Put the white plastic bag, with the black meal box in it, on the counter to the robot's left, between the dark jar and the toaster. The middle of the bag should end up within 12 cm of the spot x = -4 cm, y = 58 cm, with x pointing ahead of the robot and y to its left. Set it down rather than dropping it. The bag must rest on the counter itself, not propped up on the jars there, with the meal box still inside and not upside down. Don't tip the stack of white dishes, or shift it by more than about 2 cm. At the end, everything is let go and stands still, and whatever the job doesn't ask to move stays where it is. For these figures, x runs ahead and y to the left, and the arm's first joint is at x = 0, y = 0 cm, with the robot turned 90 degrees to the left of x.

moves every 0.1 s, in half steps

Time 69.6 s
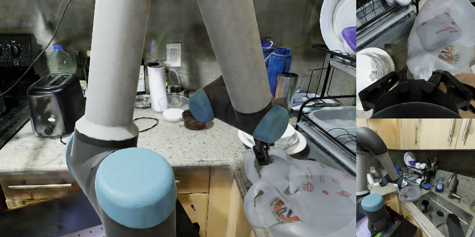C526 R568611410541591491458511410033

R501498502500500500460
R500500500500500500474
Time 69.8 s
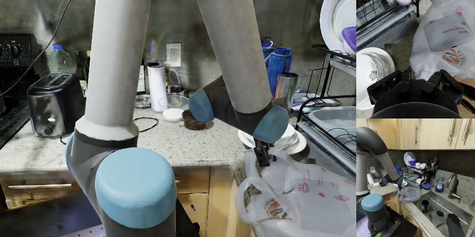C526 R568612410541591491458510410015

R501498502500500500485
R501498502500500500485
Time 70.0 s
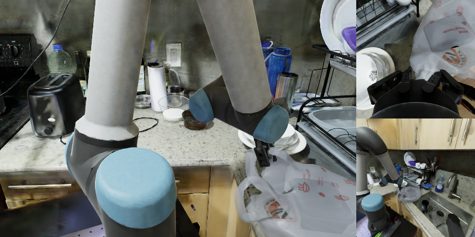C526 R568612410541591491458510410015

R500498500500500500485
R500498500
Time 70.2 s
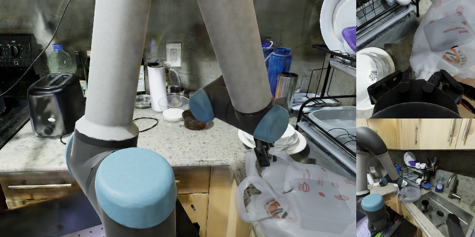C526 R568612410541591491458510410015

hold
hold
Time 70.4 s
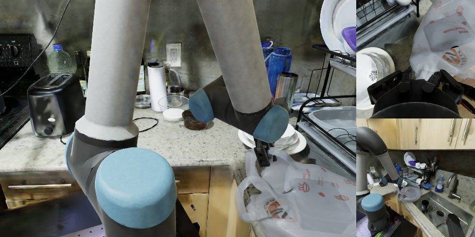C526 R568611410541591491458510410014

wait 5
R497488500
R493478500
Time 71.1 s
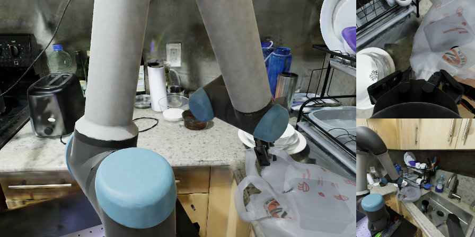C526 R567610409541591491458510410014

R490470500
R488470501
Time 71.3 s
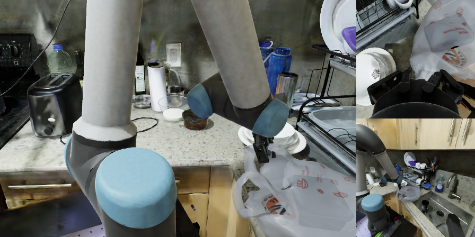C526 R566608409541591491458510410014

R489468498
R489468498
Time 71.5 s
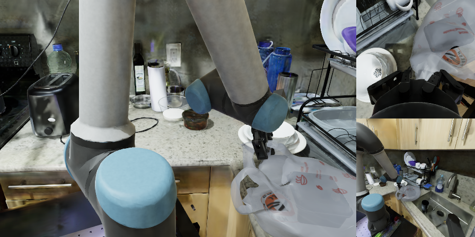C526 R565605409541591491458510410014

R490468500
R490472500
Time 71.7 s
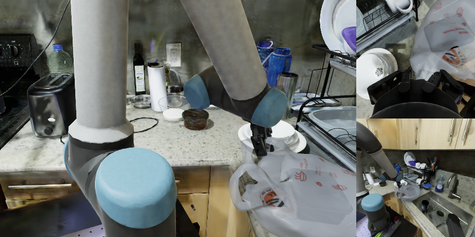C526 R564602409541591491458510410014

R490470500
R490470500
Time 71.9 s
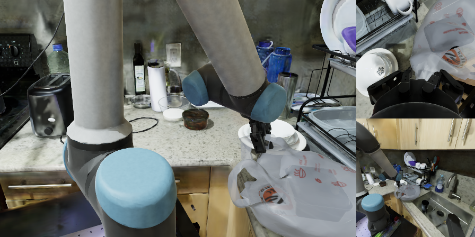C526 R563600409541591491458510410014

R490468500
R490468500
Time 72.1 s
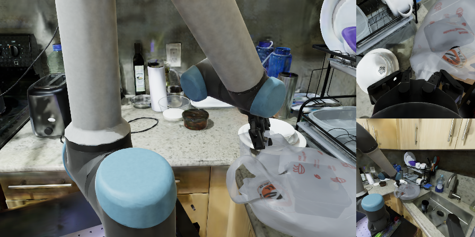C526 R562597409541591491458510410014

R490466500
R490466500
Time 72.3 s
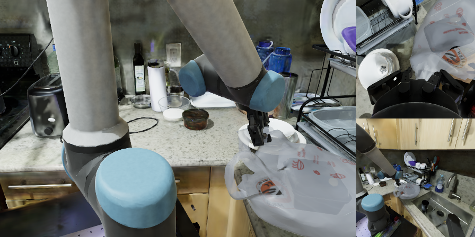C526 R561594409541591491458510410014

R490468500
R490472500
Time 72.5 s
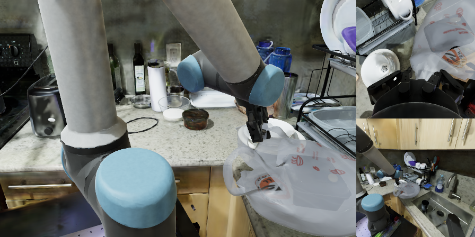C526 R560591409541591491458510410014

R491470501
R490468500
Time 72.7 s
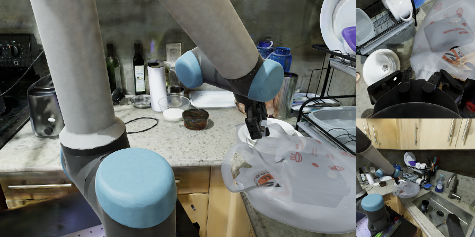C526 R559589408541591491458510410014

R490466500
R490468500
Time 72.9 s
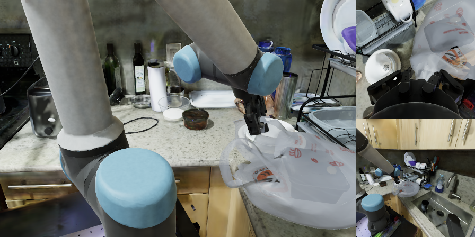C526 R558586408541591491458510410014

R491468501
R490468500
